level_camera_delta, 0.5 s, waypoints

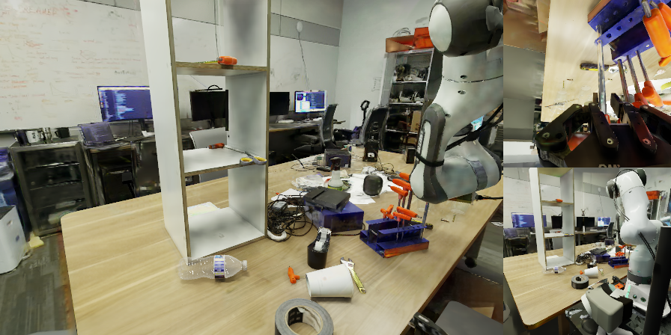R 610 334 817, 34 75 57, -86 1 50, 21. Camera 536, 0 28 96, 100 0 0

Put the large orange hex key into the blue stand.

R500501501499500500501
